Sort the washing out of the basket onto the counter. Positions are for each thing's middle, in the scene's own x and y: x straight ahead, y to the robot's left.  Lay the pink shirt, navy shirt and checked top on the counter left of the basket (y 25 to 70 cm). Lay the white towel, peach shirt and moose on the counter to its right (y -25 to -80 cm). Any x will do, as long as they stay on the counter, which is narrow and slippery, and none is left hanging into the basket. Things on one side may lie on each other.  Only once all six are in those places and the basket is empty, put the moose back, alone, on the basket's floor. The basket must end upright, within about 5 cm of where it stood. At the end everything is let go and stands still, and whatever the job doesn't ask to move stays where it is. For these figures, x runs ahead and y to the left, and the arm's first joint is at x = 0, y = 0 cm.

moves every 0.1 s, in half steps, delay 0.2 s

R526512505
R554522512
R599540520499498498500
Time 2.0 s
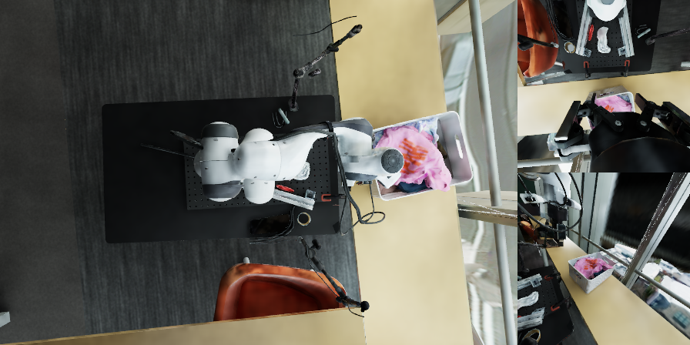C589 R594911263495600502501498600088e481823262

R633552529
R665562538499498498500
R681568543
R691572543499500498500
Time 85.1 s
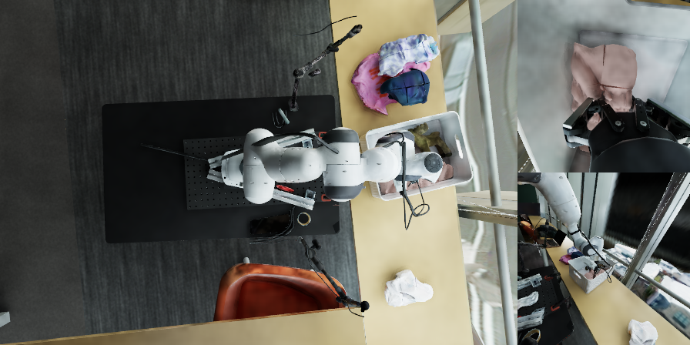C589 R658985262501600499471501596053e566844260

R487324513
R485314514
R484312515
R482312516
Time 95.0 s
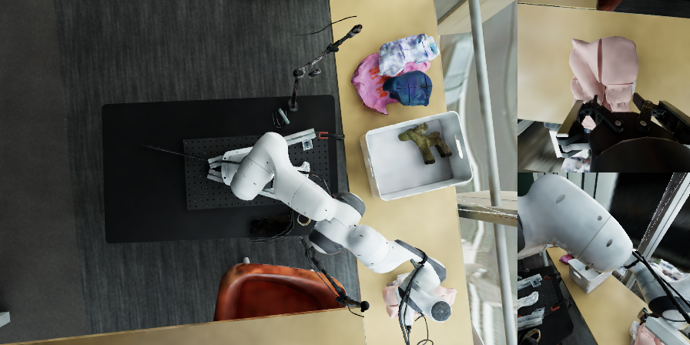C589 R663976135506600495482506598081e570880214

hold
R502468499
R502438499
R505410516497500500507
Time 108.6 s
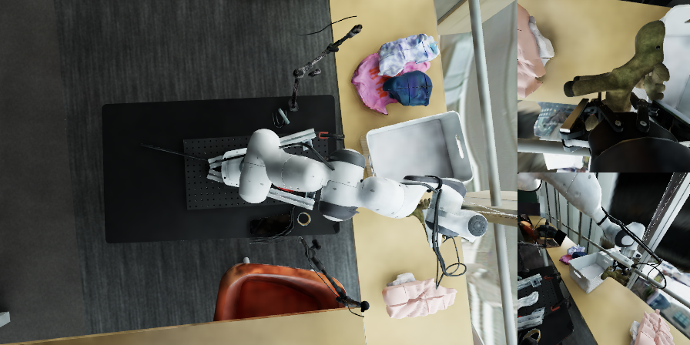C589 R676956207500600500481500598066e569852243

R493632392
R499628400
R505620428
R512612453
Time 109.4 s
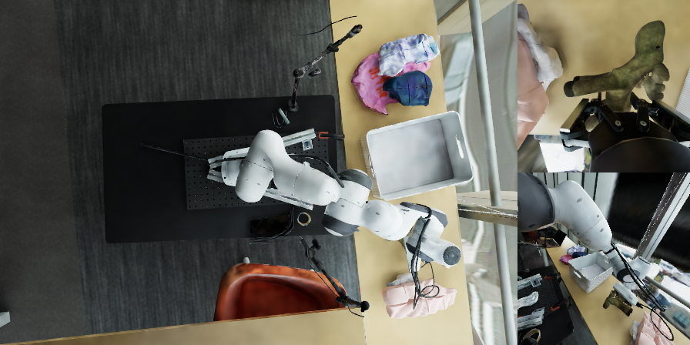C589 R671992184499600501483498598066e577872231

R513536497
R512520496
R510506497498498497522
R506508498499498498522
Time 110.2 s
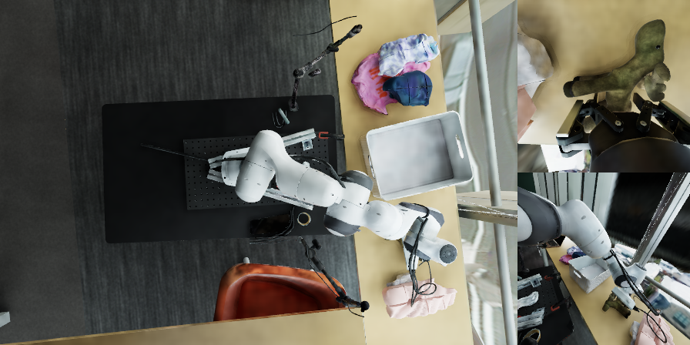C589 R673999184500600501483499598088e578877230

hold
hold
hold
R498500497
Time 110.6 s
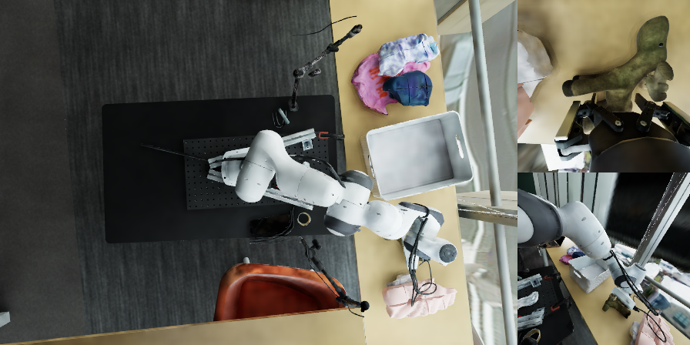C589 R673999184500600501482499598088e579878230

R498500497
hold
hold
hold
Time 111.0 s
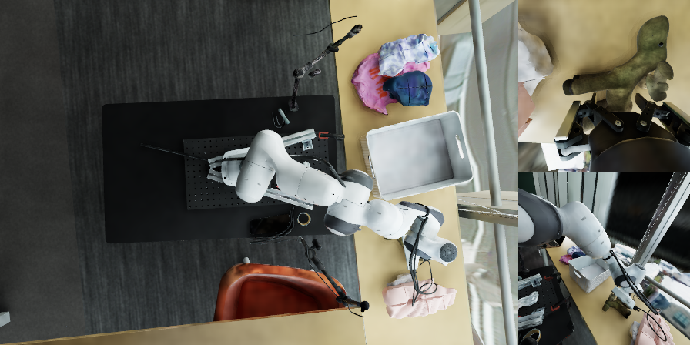C589 R673999184500600500482500598088e579878231

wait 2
R498474501
R498446501
R498418501
R492396503
R485388507
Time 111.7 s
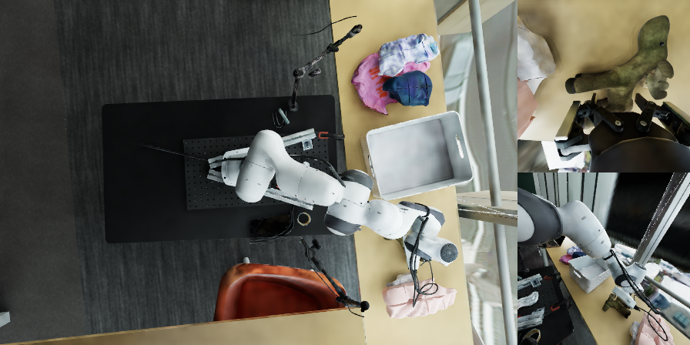C589 R675997183501600499482501598088e578876231

R479390511
R473422513504500505500
R468452514502500506500
R465478514503500508500
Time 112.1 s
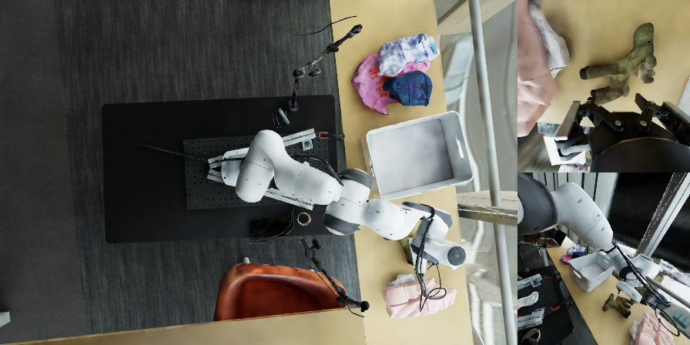C589 R677982182503600499482502598088e577871232

R465492514503500508500
R468494514503500508500
R471490512502500506500
R474488509
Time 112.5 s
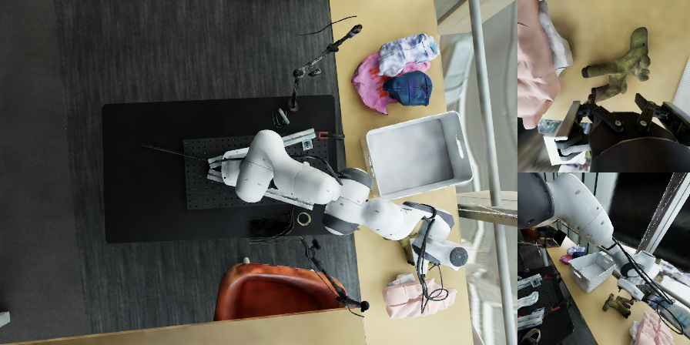C589 R676981182502600499482501598088e576868232

R480488507
R486490505
R492496503
hold
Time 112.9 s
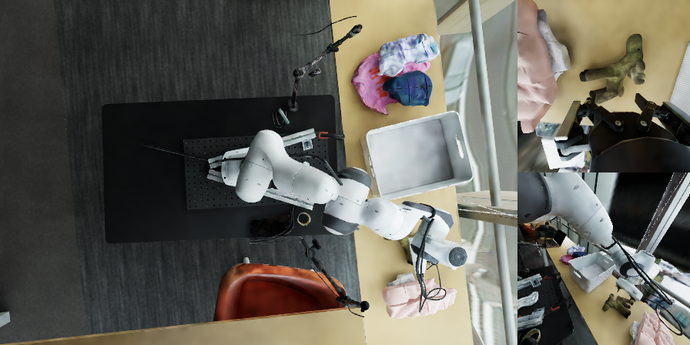C589 R673980184500600500482500598088e575866233

R502504499
R505504496
R506504495
R506504495
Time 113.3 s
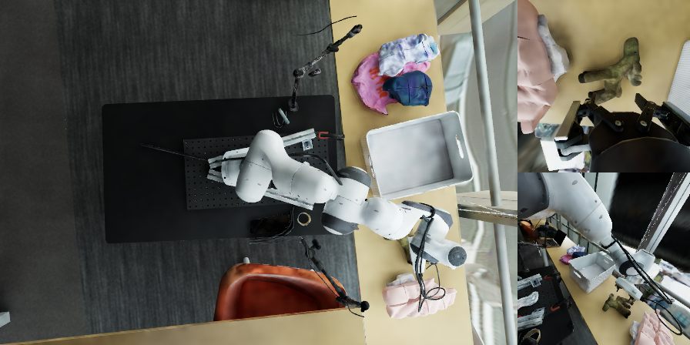C589 R672979184500600500482500598088e574865233

R506504495
R508502497
R508502497
R508504497
R508502497
R508502497
R508502497
R508504497
R506504498
R504504499
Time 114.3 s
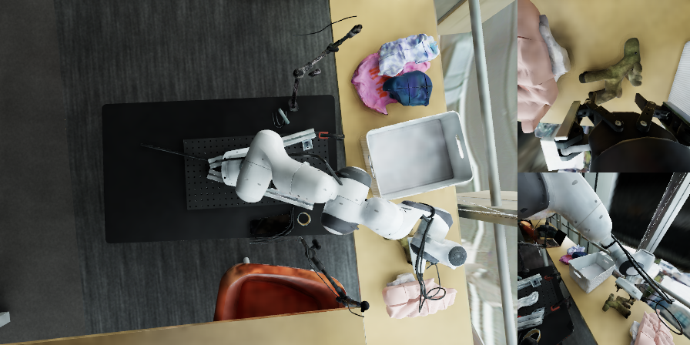C589 R672979184500600500482500598088e574865233

R503504498
hold
hold
hold
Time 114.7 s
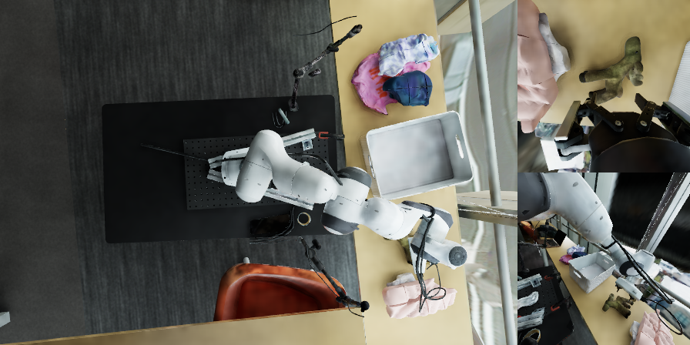C589 R673980184500600500482500598088e575866233

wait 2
R506522501
R511544501500498500500
R513558500
R513564500
R512560499
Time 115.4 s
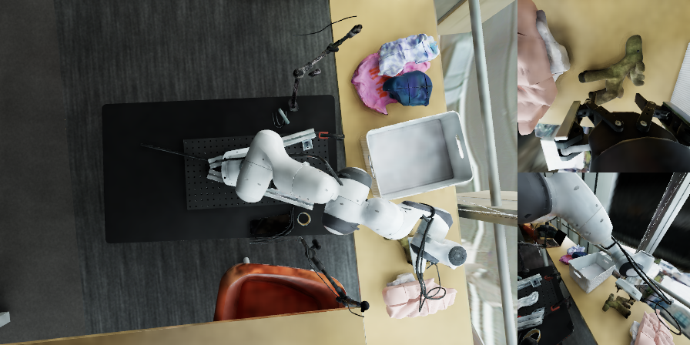C589 R673983184499600500481500598088e576868232

R509554498
R509550498
R507548500
R507548500
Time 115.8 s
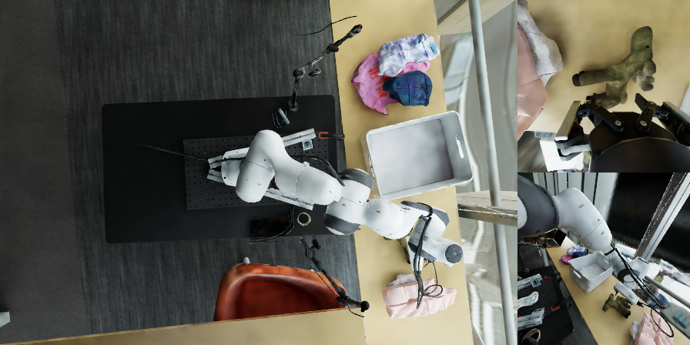C589 R674992184499600500481500598088e578874232

R507548500
R507534500
R506518498
R506506498502500499460
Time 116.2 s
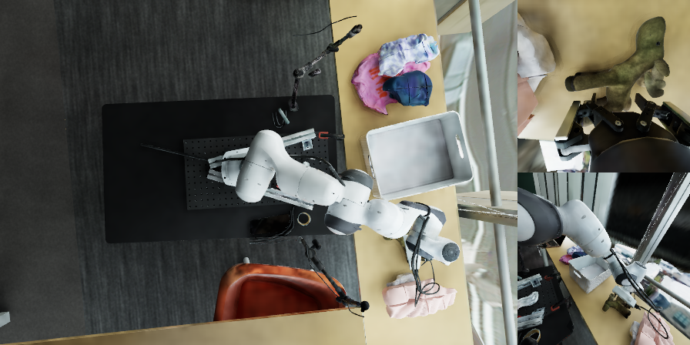C589 R674999184499600499481500598088e579878231

R506498498502500499460
R504496499502500499460
R503498500502500499460
R500500503502498499460
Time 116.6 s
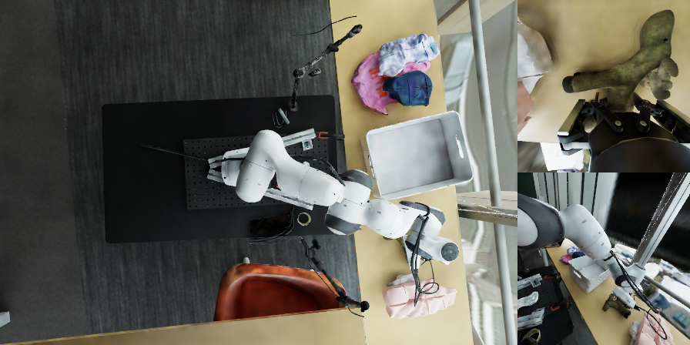C589 R675999183500600499481501598069e579880231

R500502503503498500460
R498502501501498502460
R497502502501498502460
R497502502
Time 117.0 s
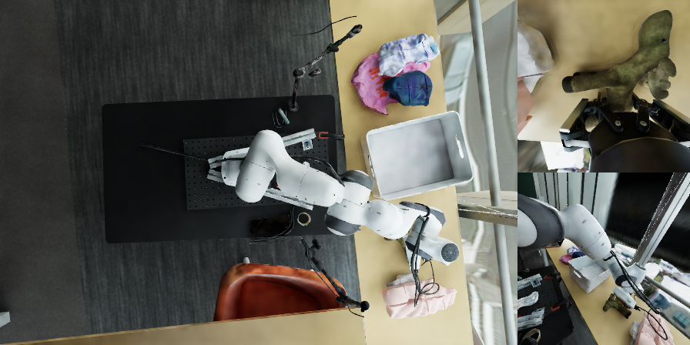C589 R675999183500600500481500598067e579880230

R497502502
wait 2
R497476502
R498452501
R498426501
R497404500
R494382502
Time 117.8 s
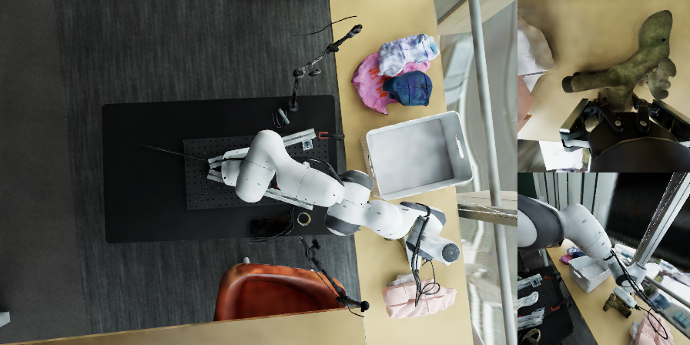C589 R676998184500600500480500598067e579879231

R490370503
R485350504
R481336505
R476330505
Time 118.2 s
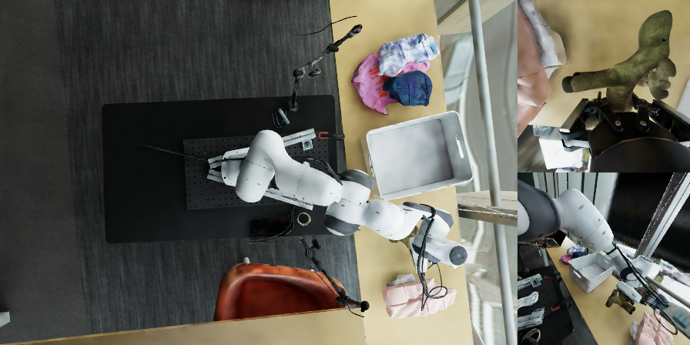C589 R678983183500600500480500598067e577872231

R475328507
R474350505
R474372505
R476418505
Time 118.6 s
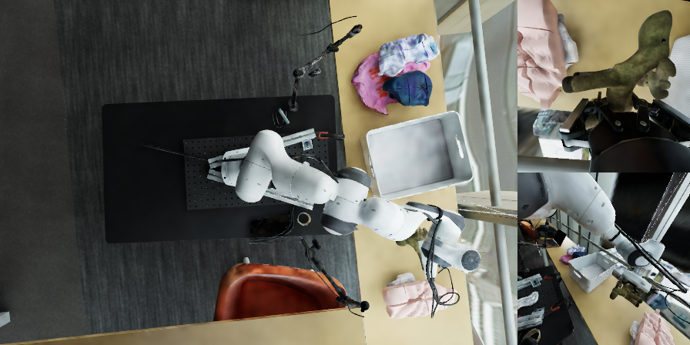C589 R678960183500600500480500598067e573863233

R480454503
R482480503
R484490502
R484492502
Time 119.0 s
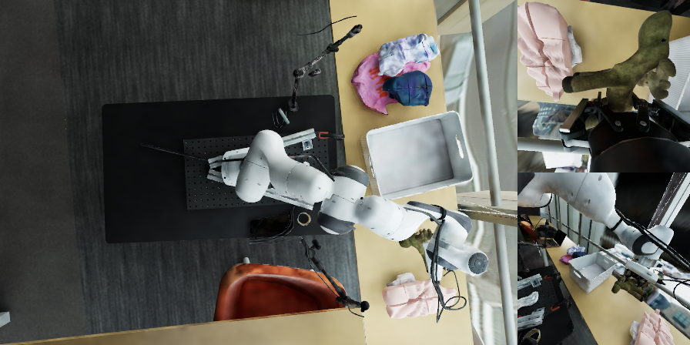C589 R677951184500600501480499598067e571858234

R486490501
R486490501
R486490501
R488490501
R492492503
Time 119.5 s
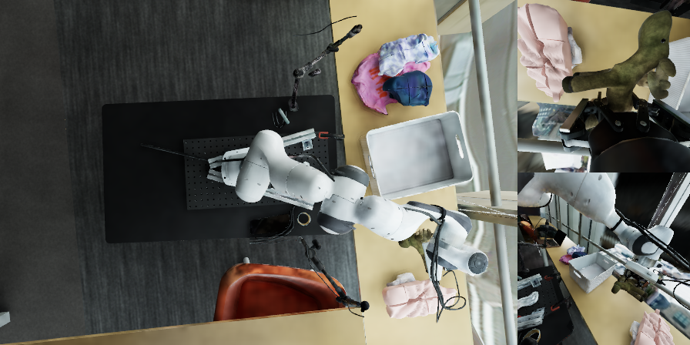C589 R676951183499600500480499598067e570858234

R495494504
hold
hold
R506504501
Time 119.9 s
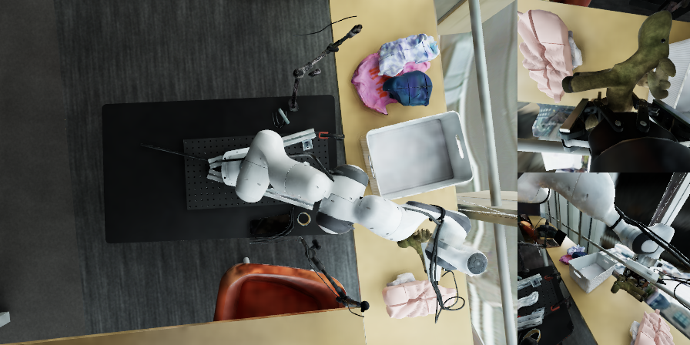C589 R674950184499600501480499598067e570856234

R507504500
R506502498
R506502498
R505502496
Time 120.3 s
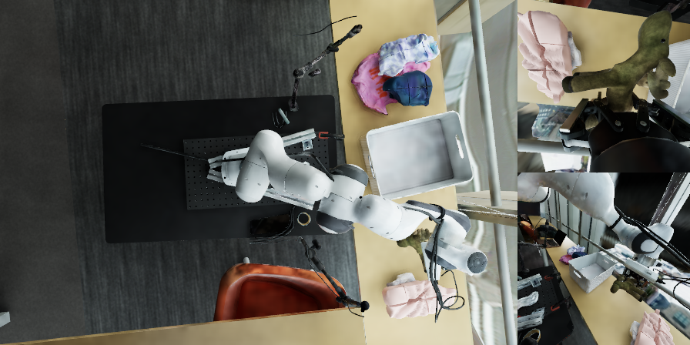C589 R674950184499600500480499598067e569856235

R505502496
R506502498
R506502498
R506502498
R506504498
R504504499
R504504499
R503504528
R504504558
R503502603
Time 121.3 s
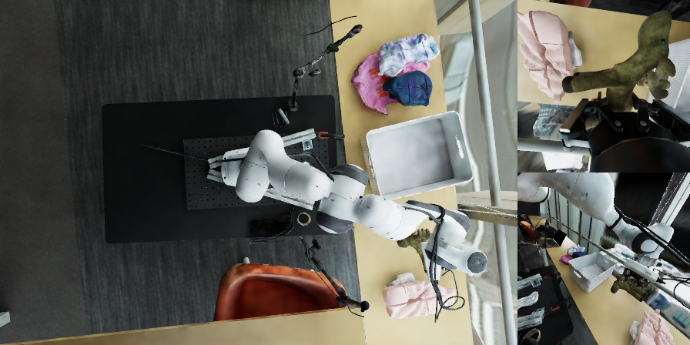C589 R675950184499600500480500598067e570855236

R498498640
R490492668
R483484682
R476482682500498500490
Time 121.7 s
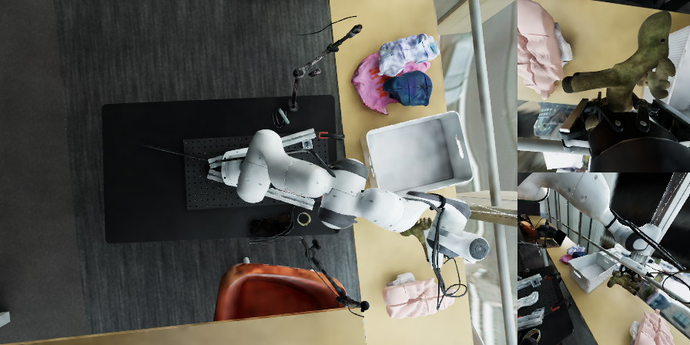C589 R679952200500600500480500598067e570853241

R473482679
R471484676
R473486672
R474488671500498500490
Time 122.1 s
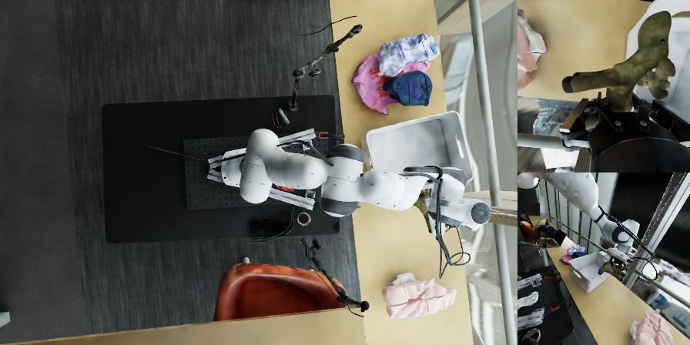C589 R679951229500600500479500598067e568847251

R476488669
R478492665
R480496661
R484522633
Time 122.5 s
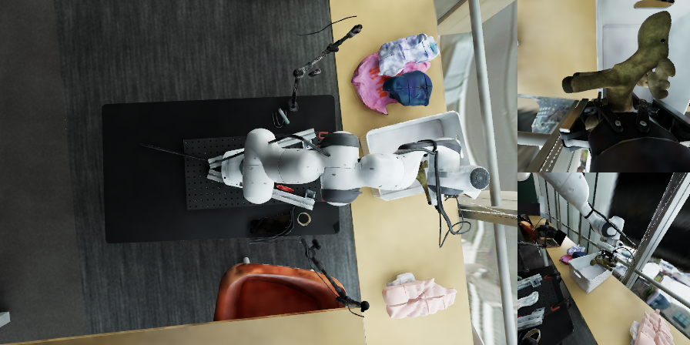C589 R679951260500600500479500598067e566844260

R485546605
R488578560
R492606526
R497622502
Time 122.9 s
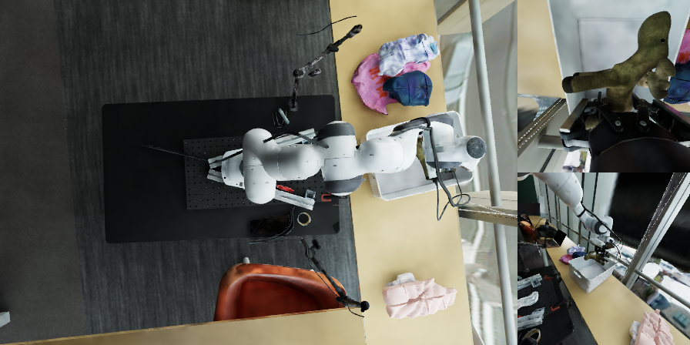C589 R677956276500600500478500598067e567846265

R499630496
R501626494
R502622493
R504604495
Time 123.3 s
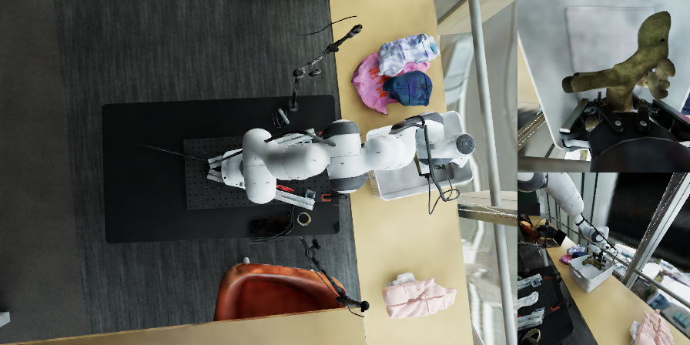C589 R676975277500600500479500598067e572852267

R504588495
R506570495
R512558496
R514552495
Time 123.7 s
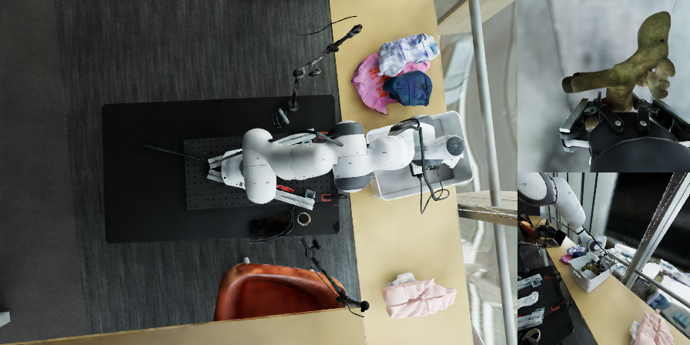C589 R675990277500600500478500598067e576859267

R515550496
R515536496
R515522496
R515508496500498500521
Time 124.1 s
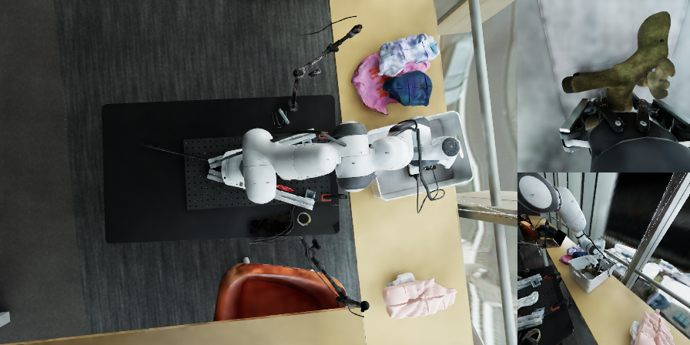C589 R675997277500600500478500598067e579863267

R512500496500498500521
R512498496500498500521
R508500497500500500515
R502504496500500503507
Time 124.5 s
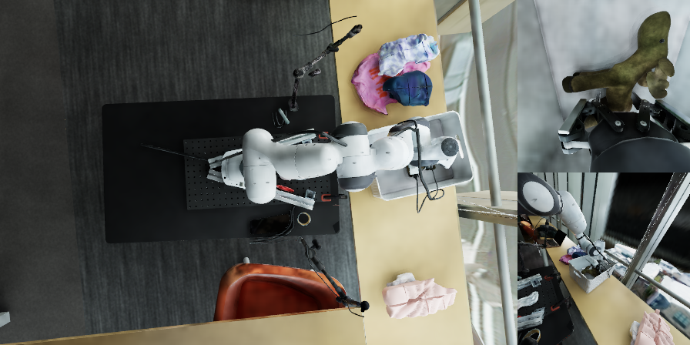C589 R676998277501600500478500598081e580865267

R498506497
R494506499
R496502501
R495498504
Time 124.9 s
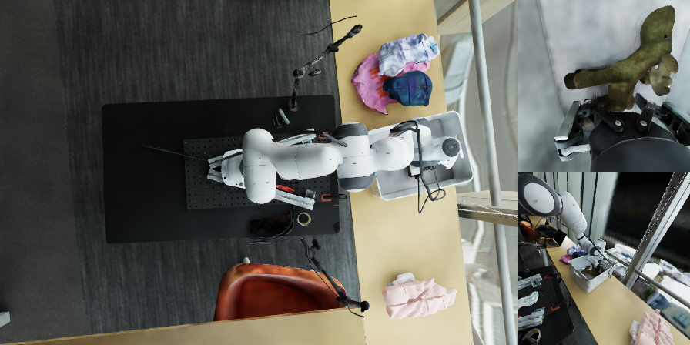C589 R677999276501600500478501598088e580865267

R497496502
R497496502
R497498502
hold
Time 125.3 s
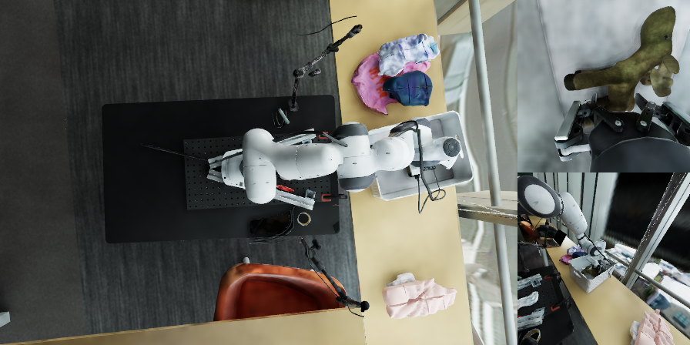C589 R677999277500600500478500598088e580866267

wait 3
R497474500
R497448500
R497422500
R494400499
R490392500
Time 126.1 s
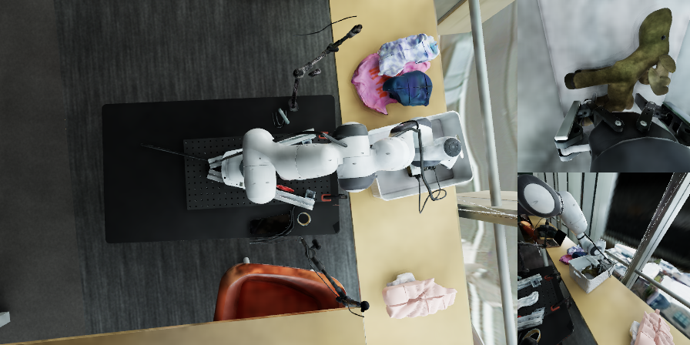C589 R677996277500600500478500598088e579864267

R483390501
R472384499
R462378499
R452360499
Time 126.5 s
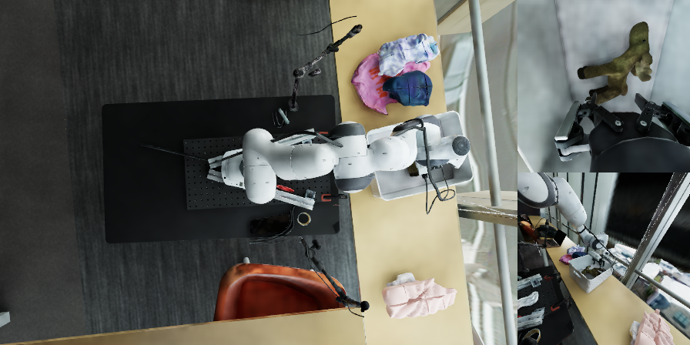C589 R679980277500600500478500598088e575856266

R447344500
R443342501
R443348501
R446374501
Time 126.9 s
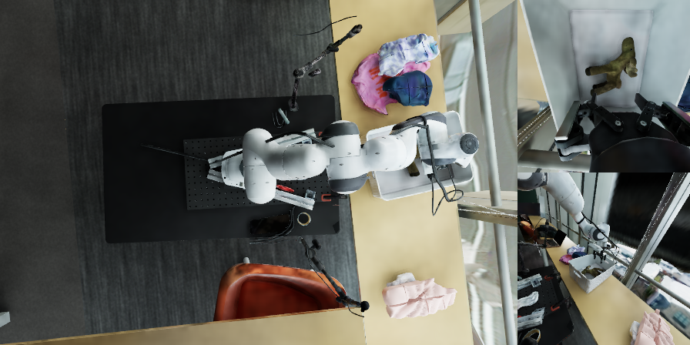C589 R676959277500600499478501598088e567846266

R451400502
R461444505
R471476505
R476498505
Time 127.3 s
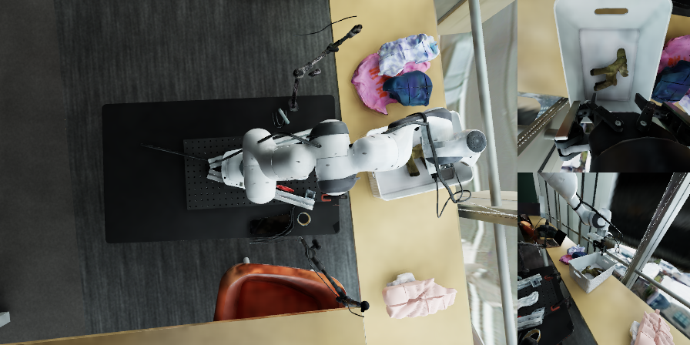C589 R672941276500600498478502598088e560838265

R481506505
R484506505
R486502505
R489498506
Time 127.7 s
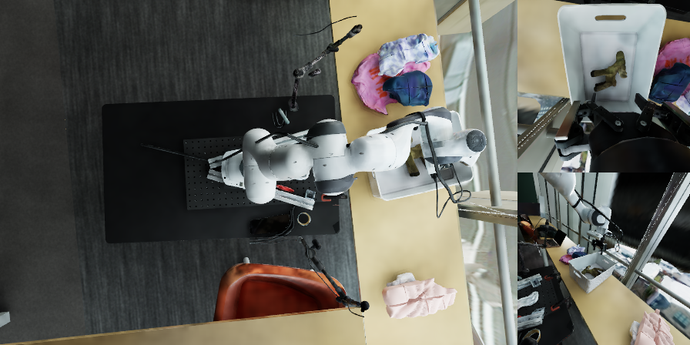C589 R671941276499600498478501598088e558837265

R492496506
R498494507
R499496506
R502500503
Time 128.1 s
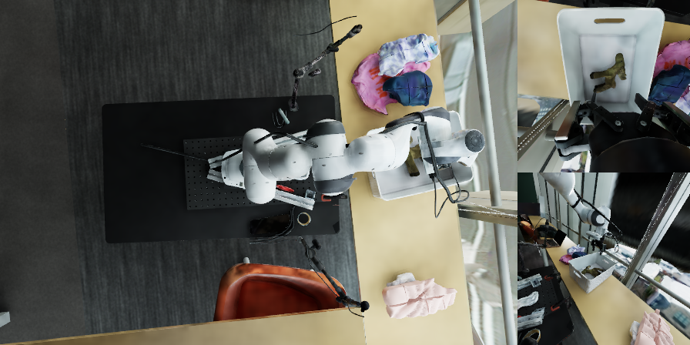C589 R669941276498600499478501598088e557836265

R504502502
R506504501
R504504499
R504502499
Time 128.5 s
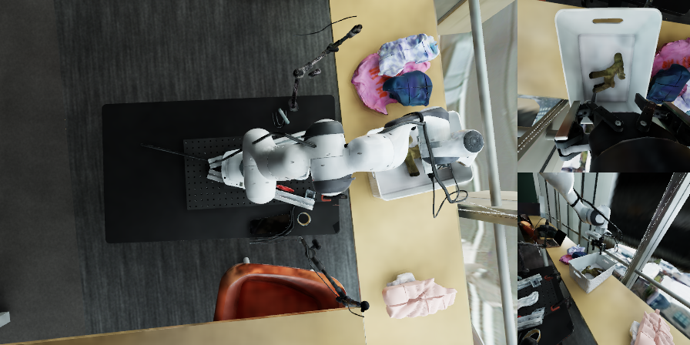C589 R669941277500600500479500598088e556836265

R504502499
R504502499
R504502499
R504502499
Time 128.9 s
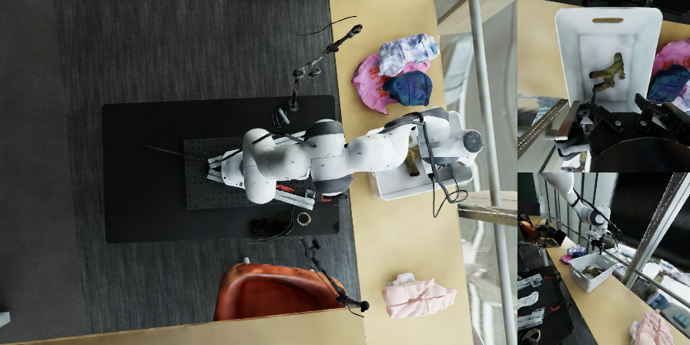C589 R669941277500600500478500598088e556836265

R503502500
R503502500
R503502500
R503502500
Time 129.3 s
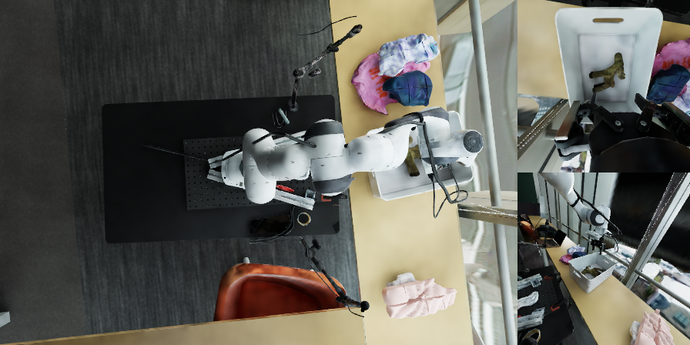C589 R669941277500600500478500598088e556836265

R503502500
R503502500
hold
hold
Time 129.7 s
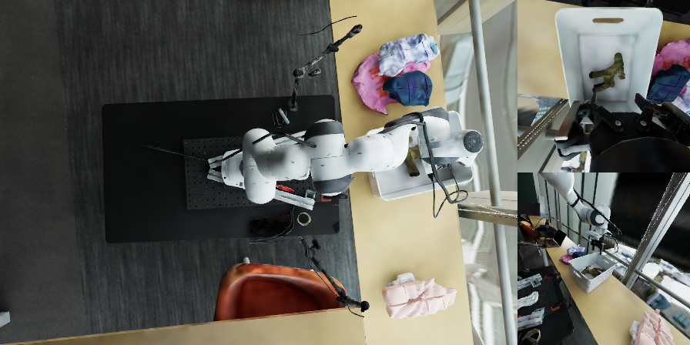C589 R669941277500600500478500598088e556836265

hold
hold
hold
hold
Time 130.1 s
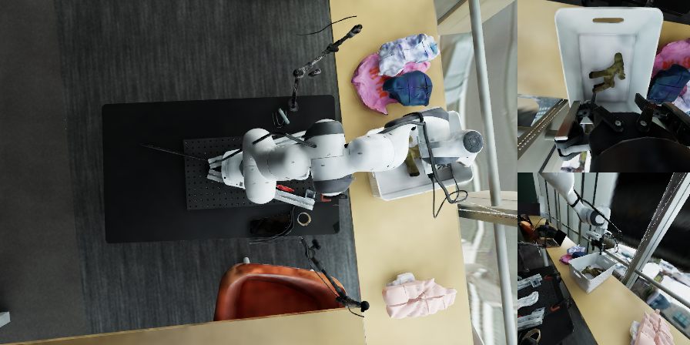C589 R669941277500600500478500598088e556836265

done
